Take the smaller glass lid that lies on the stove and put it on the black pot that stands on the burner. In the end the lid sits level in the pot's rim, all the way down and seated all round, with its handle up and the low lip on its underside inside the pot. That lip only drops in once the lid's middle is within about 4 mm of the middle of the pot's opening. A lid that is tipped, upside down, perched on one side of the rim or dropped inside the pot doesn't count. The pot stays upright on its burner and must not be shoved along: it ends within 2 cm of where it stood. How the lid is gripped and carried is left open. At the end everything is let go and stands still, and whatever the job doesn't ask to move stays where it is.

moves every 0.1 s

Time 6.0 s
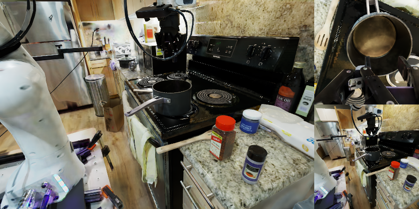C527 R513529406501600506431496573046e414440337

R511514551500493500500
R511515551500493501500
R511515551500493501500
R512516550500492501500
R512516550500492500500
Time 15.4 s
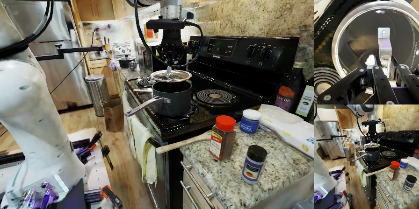C527 R515538413497600499409497542018e423440344

R504488492501501497490
R505488494501501497490
R505488494501501497490
R505488495501501497490
R504489495
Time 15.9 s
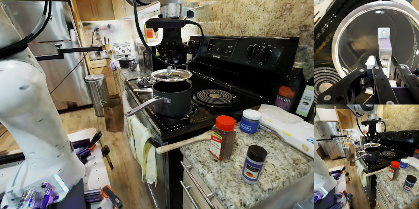C527 R515537412498600500410498543018e421440343

R503492496
R501496498
hold
R500502500
R501502500
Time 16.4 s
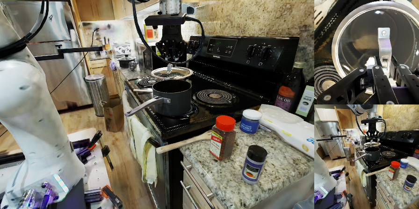C527 R515535411499600501410499543018e420440342

R501502500
R502501500
R502501500
R502501500
R502501501
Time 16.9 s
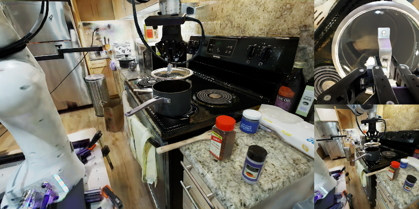C527 R515535411500600501409500542018e420440342

R502501501
R501501501
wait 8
R500508501
R499517501
R498524501
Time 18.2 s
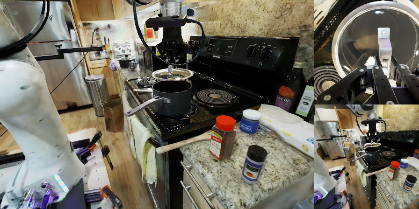C527 R516537411500600501409500542018e421440342

R496527500500500499490
R495523499
R495519499
R496515498
R497512498
